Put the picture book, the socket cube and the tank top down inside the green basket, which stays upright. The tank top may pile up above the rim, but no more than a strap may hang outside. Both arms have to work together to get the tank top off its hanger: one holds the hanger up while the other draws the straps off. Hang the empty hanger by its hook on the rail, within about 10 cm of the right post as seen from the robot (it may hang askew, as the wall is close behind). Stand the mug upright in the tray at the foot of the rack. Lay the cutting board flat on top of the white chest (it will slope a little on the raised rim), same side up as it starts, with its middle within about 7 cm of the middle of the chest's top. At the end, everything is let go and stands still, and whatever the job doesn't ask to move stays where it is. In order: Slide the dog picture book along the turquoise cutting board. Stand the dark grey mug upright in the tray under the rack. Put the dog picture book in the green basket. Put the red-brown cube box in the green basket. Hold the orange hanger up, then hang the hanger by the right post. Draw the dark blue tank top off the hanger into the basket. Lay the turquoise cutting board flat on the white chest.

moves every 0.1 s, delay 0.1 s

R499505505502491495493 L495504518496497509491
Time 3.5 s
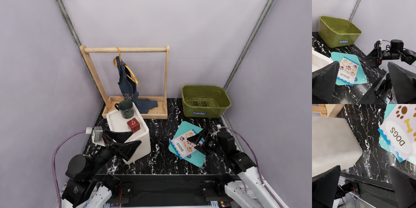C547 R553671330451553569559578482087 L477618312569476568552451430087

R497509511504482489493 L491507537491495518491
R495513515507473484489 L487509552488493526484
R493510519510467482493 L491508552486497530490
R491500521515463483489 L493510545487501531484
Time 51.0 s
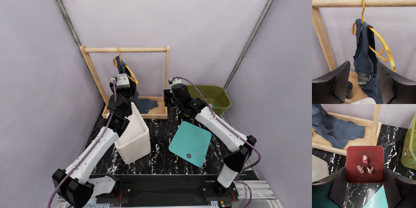C547 R523634387478542588597502523057 L457596381476472593597503526049

R532501519503505500490 L513486508505481497500
R535503521502505500490 L521486511506481497500
R530503517502504500490 L518489509505484497500
R532505519501505500490 L513496507504485498500
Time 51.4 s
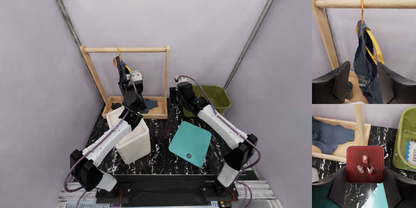C547 R533636394484541590599503516057 L465596386462471588591503541049

R531508521501505500490 L509497504504486497500
R534512525500505499490 L513495504505486497500
R528515522500504499490 L512496503505489497500
R529520524499505498490 L511498503503491498500
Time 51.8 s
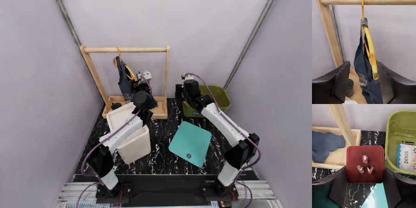C547 R543636401490539592600504509057 L469599389451470582585502552049

R528522524498505498490 L507498501503493498500
R532521527498505498490 L508495501504493498500
R527517522499504498490 L508495501504495498500
R531514523500505499490 L507496501502497499500
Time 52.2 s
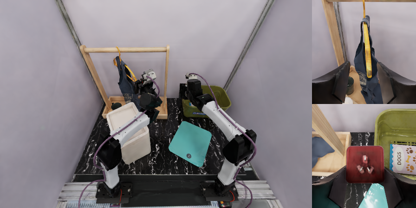C547 R552642409497541591600503502057 L471601391444470577581500559049

R530509524501505499490 L504495499
R533509528501506499490 L501491498
R528508524501505499490 L502490498
R530506525501505499490 L503491499
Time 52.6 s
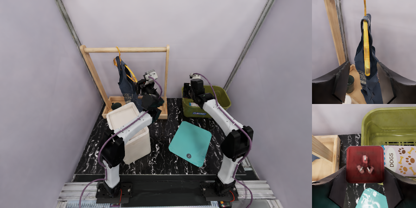C547 R561648416504542591600502495057 L471602391442470576580500560049

R530502524502505500490 L503492499
R533499529503506500490 L504496501
R529499524503505500490 L504500502
R531502524502505499490 L503501502
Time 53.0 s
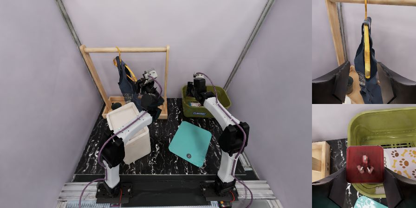C547 R570650424510542590599503488057 L471599390442470576580498560049

R531504524502505499490 L503502502
R535503528502506499490 L502501502
R530502523502505499490 L501500502
R532505522501506499490 L501500501
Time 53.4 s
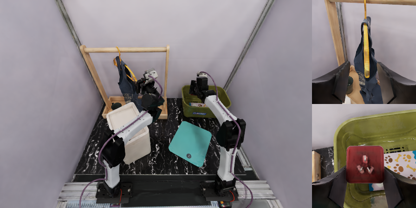C547 R578654432516541590598503481057 L472600390442470576580499560049

R531506522500506499490
R535506526501507499490
R529507519499505499490
R528519514496505499490
